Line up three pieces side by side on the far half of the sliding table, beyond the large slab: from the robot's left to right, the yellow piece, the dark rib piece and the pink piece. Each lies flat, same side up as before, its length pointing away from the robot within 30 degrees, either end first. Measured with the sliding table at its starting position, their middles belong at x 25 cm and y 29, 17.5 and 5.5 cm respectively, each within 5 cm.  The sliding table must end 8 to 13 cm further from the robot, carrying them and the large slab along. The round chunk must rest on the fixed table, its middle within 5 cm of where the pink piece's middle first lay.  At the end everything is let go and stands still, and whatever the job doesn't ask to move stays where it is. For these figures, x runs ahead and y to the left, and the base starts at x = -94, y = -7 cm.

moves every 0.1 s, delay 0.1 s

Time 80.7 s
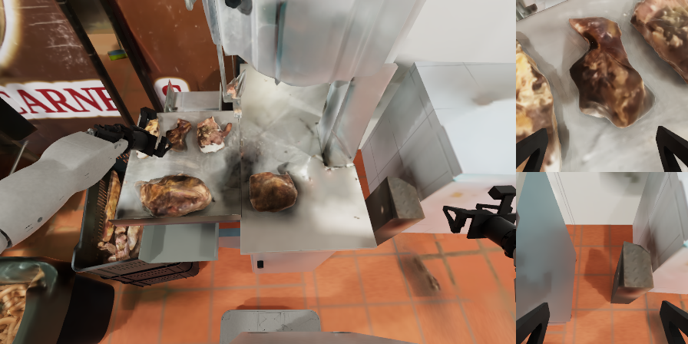C562 R639667311498565576600500503089e607635166 L415682379527579555590500456088e379599251 E500561

L556494475502530499500
L553489480503529499500
L554486483504530498500
L556487484503530498500
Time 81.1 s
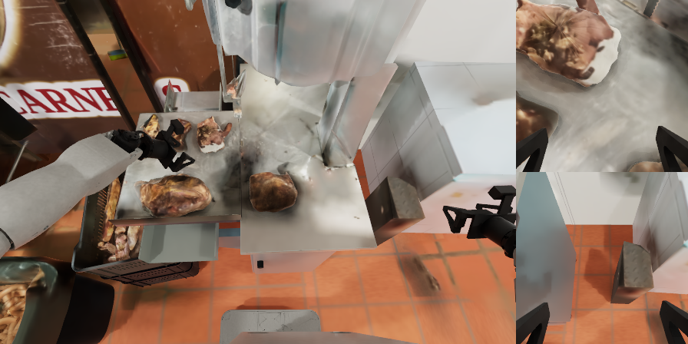C562 R639667311498565576600500503089e607635166 L441681366553577536558498418088e379598252 E500561

L559490483502530497500e517507518
L564491482502531497500e522511521
L563493483502530496500
L561497479501530497500
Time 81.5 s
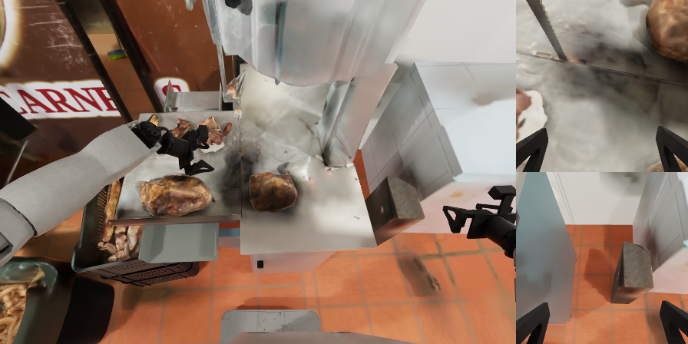C562 R639667311498565576600500503089e607635166 L464678357567574510516499401088e385600259 E500561

L558494484501529497500
L557490487501528497500
L547491493502522498500
L538492495502517498500
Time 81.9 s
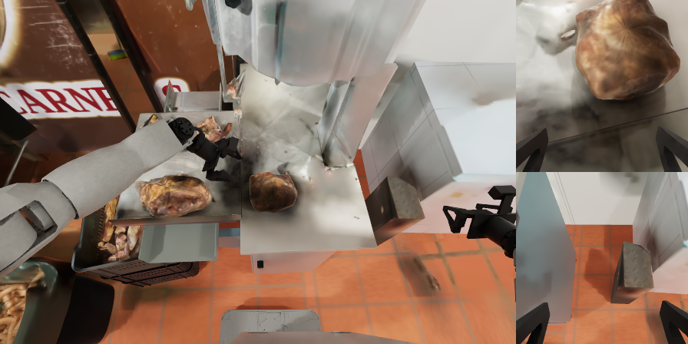C562 R639667311498565576600500503089e607635166 L486678347568571482475498403088e395603269 E500561

L520495498501509499500
L504497502e506503502
L496499504e501502498
L497499502
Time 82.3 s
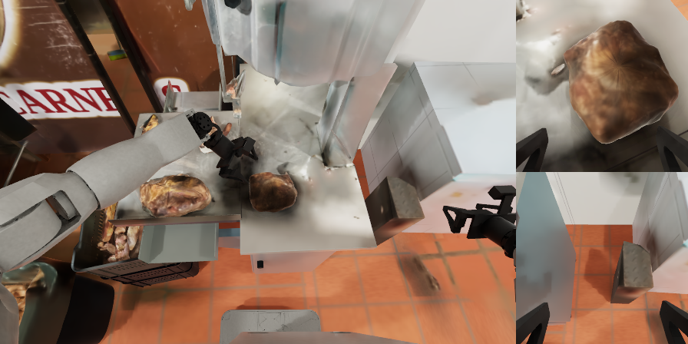C562 R639667311498565576600500503089e607635166 L494676346567570474463501407088e402604274 E500561

L499500500
hold
L499498502
L499498501
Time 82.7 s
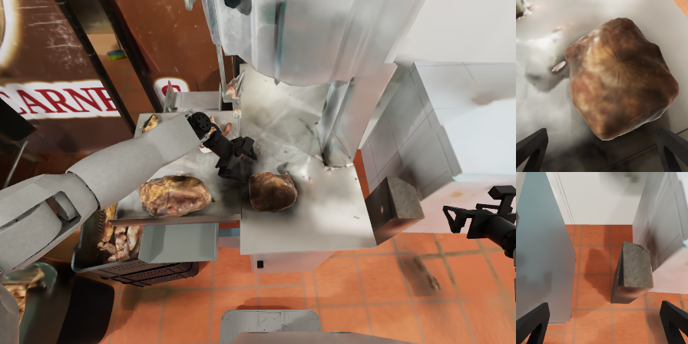C562 R639667311498565576600500503089e607635166 L494677346566570474464500407088e402605274 E500561

L499498501
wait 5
L501510500500504500500
L502522500500508500500
L503534499499511500500
L511537497499513500500
L515527496500510500500
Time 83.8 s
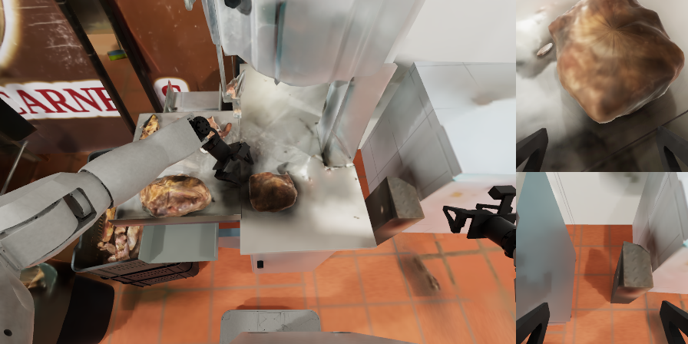C562 R639667311498565576600500503089e607635166 L491687347563571468454500411088e408607276 E500561

L515516495500506499500
L517505492500503499500
L515501492
L514500490
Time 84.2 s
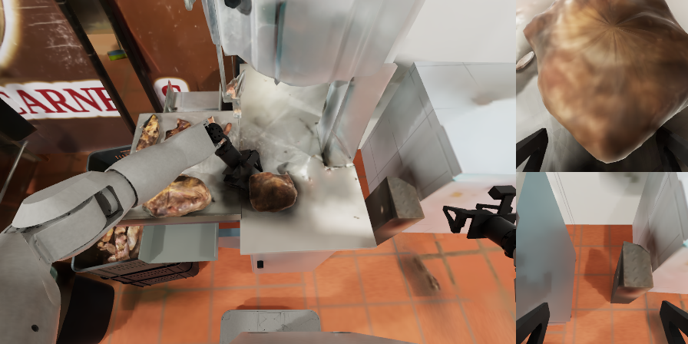C562 R639667311498565576600500503089e607635166 L497693345560570463447500415088e416611278 E500561

L517499487500499499500
L519500484499494499500
L522500481499491499500
L526500478500488498500
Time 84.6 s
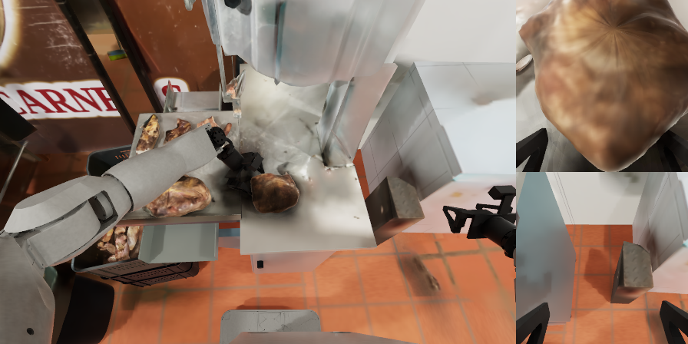C562 R639667311498565576600500503089e607635166 L500694342562572468454500411088e413611276 E500561

L528499477500486498500e488513476
L533499475499483498500e490516473
L537500473499482498500
L541499474499482498500
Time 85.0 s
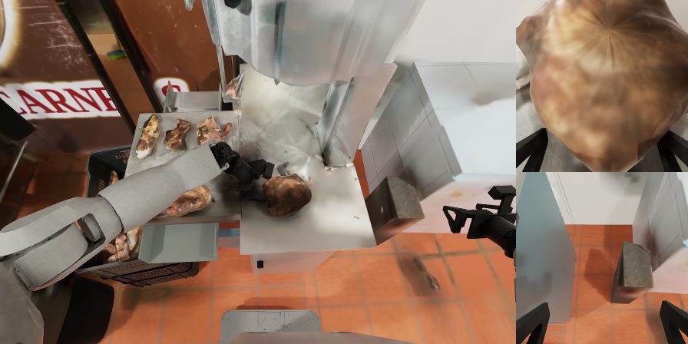C562 R639667311498565576600500503089e607635166 L509694336567572484476501403088e408616267 E500561

L543498477499482498500
L544497481499483498500
L546497484499485498500
L549496487499486498500
